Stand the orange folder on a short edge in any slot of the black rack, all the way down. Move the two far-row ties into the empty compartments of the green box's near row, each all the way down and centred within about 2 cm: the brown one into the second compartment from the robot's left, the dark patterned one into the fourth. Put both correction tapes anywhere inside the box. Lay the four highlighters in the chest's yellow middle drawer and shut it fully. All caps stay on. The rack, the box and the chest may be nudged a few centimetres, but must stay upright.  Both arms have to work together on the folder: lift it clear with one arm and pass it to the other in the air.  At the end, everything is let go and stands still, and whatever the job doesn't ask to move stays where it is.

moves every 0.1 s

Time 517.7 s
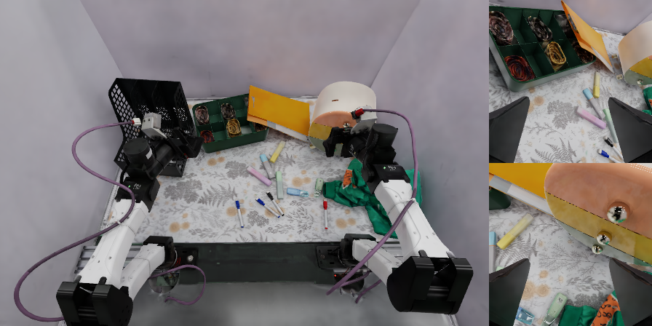C559 R575659370481539590598504519090 L455646364541516590582451471090

R495499509506497492460
R490498517512495483460
R476505526517490473460
R467509532521487466488
R460513535523487463493
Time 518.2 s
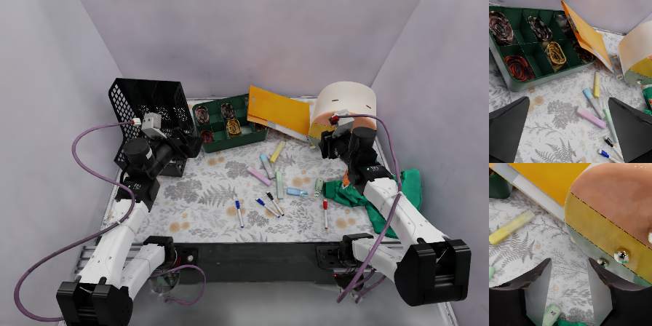C559 R565666374476537590593482533041 L455646364541516590582451471090

R459513536525487462500
R461510536526490463500
R464507536526493465500
R470502538526496468500
R474500538526499470500
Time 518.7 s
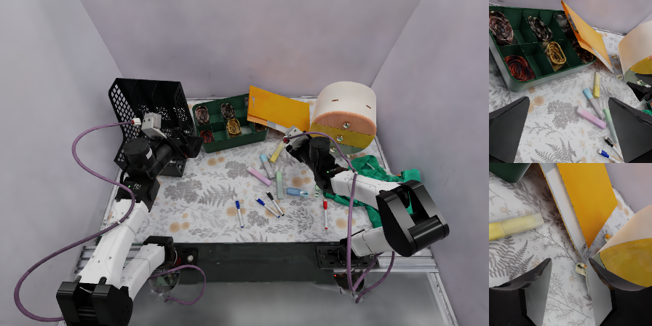C559 R547682384473534590567440543040 L455646364541516590582451471090

R480499541526502472500
R481496543527504474500
R482490544526505479500
R485485541525505484500
R487484535521504489500
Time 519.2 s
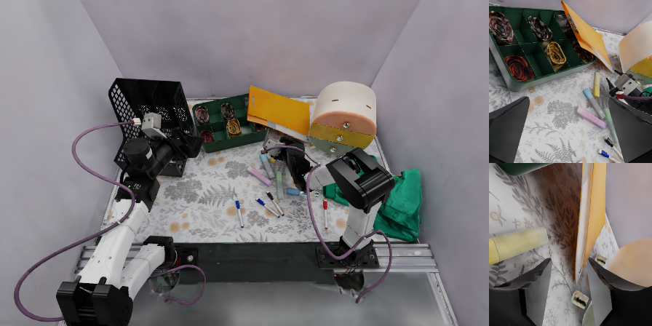C559 R540695396481527595542415532040 L455646364541516590582451471090

R488488529517504492500
R491485520513503496500
R494482513511502499500
R496479509509502501500
R497478508508502502500
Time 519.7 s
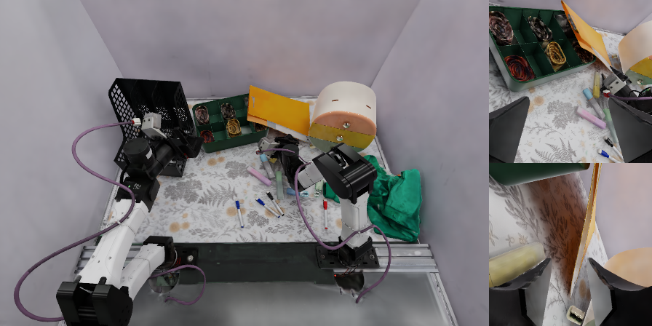C559 R538696400484521596536410525040 L455646364541516590582451471090

R497481507507501502500
R496482507506501502500
R496484506506501502500
R497489504504501502500
R499495501
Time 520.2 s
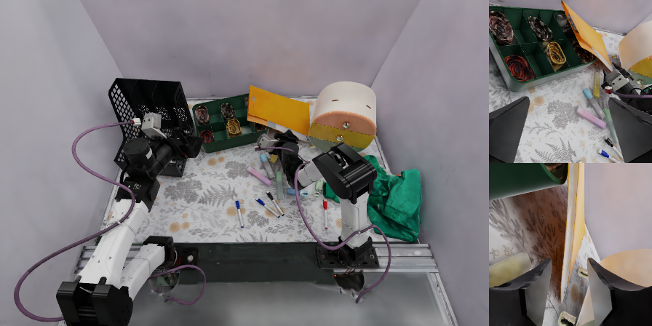C559 R538691402484514598538410519040 L455646364541516590582451471090

hold
R501502500
R500503500
R500503500
R500502500
R500502500
R500502500
R500502500
R500502500
R500502500
R499505511
R497507522
R496509533500501500500
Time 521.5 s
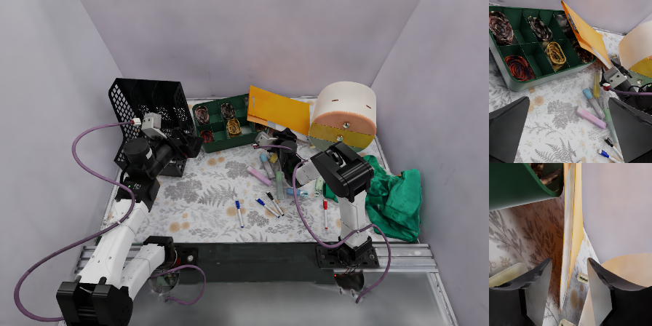C559 R536691405485513598539410518040 L455646364541516590582451472090

R497512537500502500500
R500512533
R500510528
R501507522
R501503520500499499500
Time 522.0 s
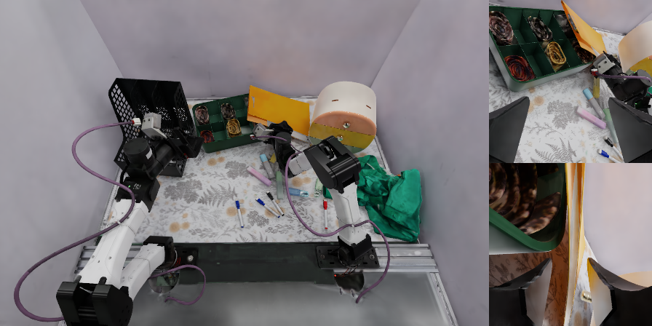C559 R534694417488511599541410515040 L455646364541516590582451472090

R502503513
R502505506
R502505502498499499460 L499501502488493497470
R501504501498499499460 L498503504476486495470
R501504501498499499473 L502484508469480494478
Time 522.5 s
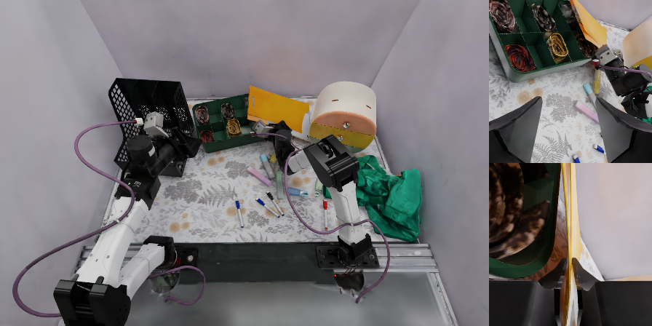C559 R535693420489509599541410513006 L456647365537526589582447481061

R500507500497498499495 L503462512468475494500
R500507500497498499495 L504449513472472495500
R500508500497498499495 L503449510474469497500
R501496498500501498495 L504446507480469498500
R501484495503504497495 L505443508485470499500
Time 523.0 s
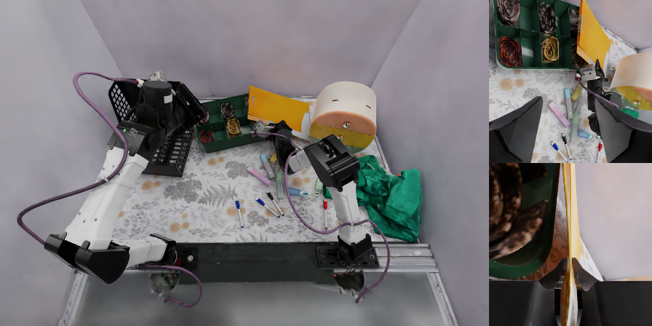C559 R535693421488509599541410513006 L464623373517548586579442516060

R490478496505505497495 L508448508493477498500
R479472498507506498495 L509454508499484497500
R469466498508503500495 L501476502500489498500
R463461497509500502495 L495487499500493499500
R466459491509497506495 L492495497499494500500
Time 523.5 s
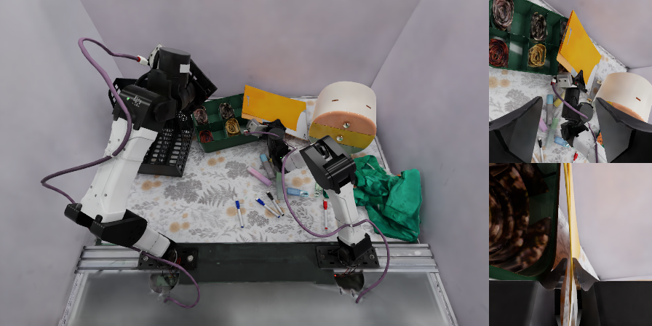C559 R529690420491508599539409511006 L470611376507550586575440528060

R470456486509496509495 L494495498500496500500
R469447476509493513495 L495492499501497499500
R462436467509489517495 L495492500502497499500
R454422451509485521495 L497492500502498499500
R451413442509482525495 L498494500
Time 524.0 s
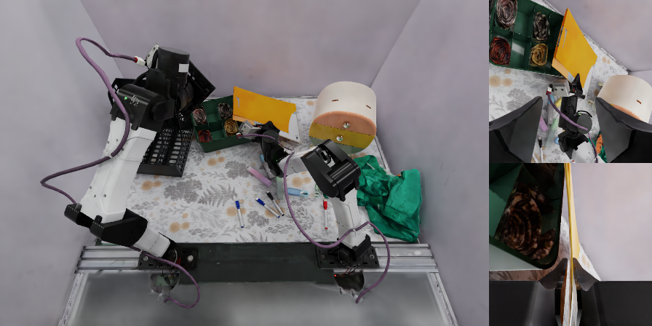C559 R517682410481509598545412517006 L468610376505550587574440530060

R456411436509482528495 L499496500
R462410434509482530495
R468416434507483531495
R471424435505483531495 L501502501
R478436447505487527495
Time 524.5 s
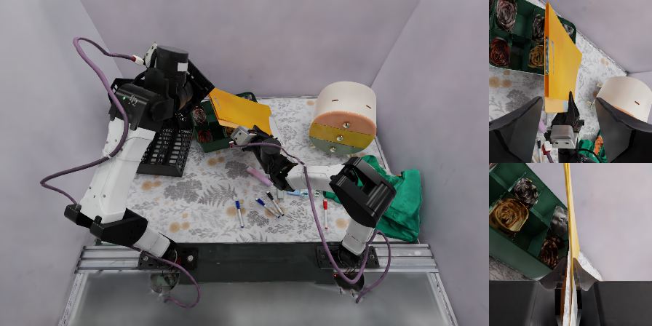C559 R502661386457500590561426529006 L468609376505549587574440530060

R485445458505490523495
R494458475506495518496
R501468487505499514496
R505470493506501511496
R505469494507502511496
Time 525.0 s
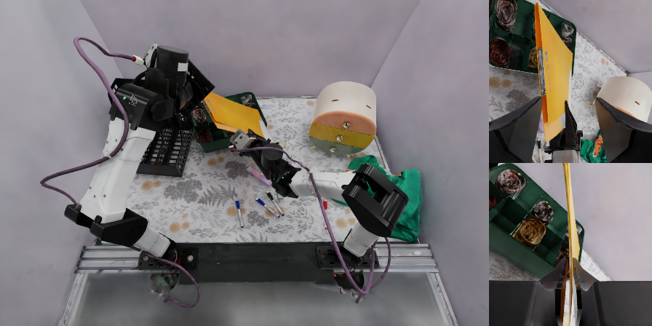C559 R498657379450498587565433535005 L468609376504549587574440530060

R505468494507502510496
R505467494508502511496
R504467495508501510496
R504469497507501510496
R504474499506502509496
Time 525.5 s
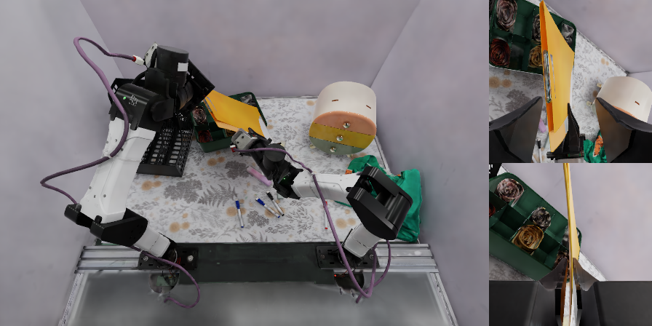C559 R498652378450493587568435534005 L468609376504549587574440530060

R503482500505502506496
R501491501503501504496
R500498501
R499501500
R499504501
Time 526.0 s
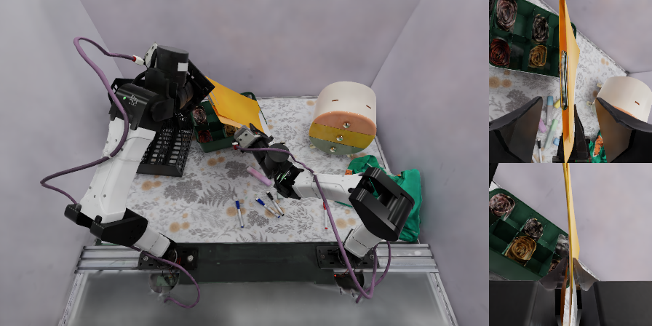C559 R499647378452486587572438530005 L468609376504549587574440530060

R499506501
R499506501
R498506500
R499506501
R499505501
R499505501
R499505501
R499505501
R499505501 L506504509502500497480
R500505501 L511508517504501495480
R500504501 L514518522503500495485
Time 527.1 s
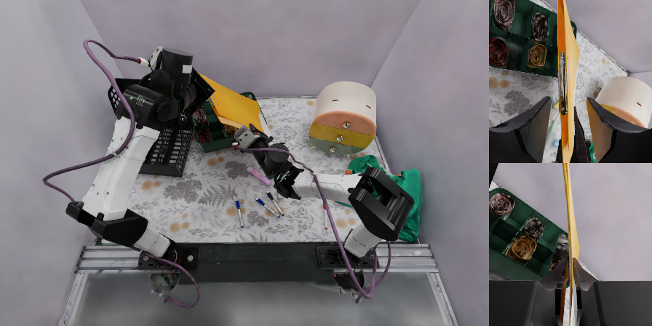C559 R499647378452487587572437530005 L470613379505550586574440530041

R500503501 L513520523503500495500
R499503500 L510515518503499495500
R499502500 L508512514503499496500
L507509508502499498500
L508508504
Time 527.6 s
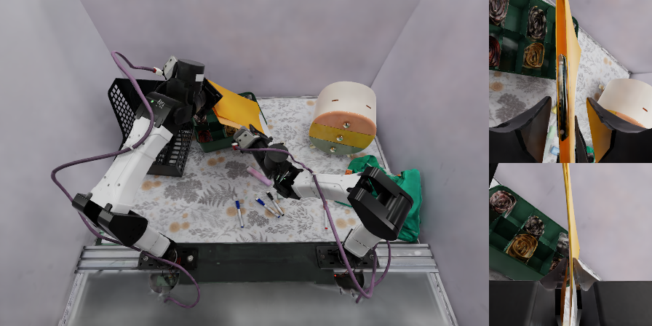C559 R499648378452488587571437530005 L474623384506551586572438531041

L506503502
L503500501
L500495500
L498493500
L497494499501499500460
